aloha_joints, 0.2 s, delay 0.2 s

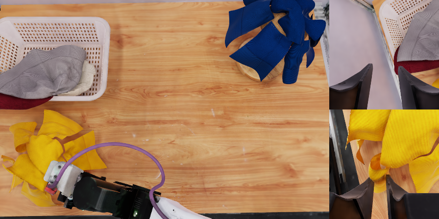R joints 72 115 76 10 -5 4, 156 229 118, 19 86 -48, 95 -28 -11, 18. L joints 21 88 96 -45 17 48, 406 437 327, 82 0 -57, -33 -81 -48, 40. Camera 149 1 823, 28 0 -96, -2 -100 0
[0.362, 1.534, 1.683, -0.791, 0.288, 0.842, 0.46, 1.259, 2.000, 1.335, 0.168, -0.080, 0.077, 0.21]

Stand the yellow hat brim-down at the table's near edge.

[0.372, 1.534, 1.690, -0.822, 0.292, 0.835, 0.46, 1.271, 2.056, 1.301, 0.304, -0.056, 0.081, 0.00]
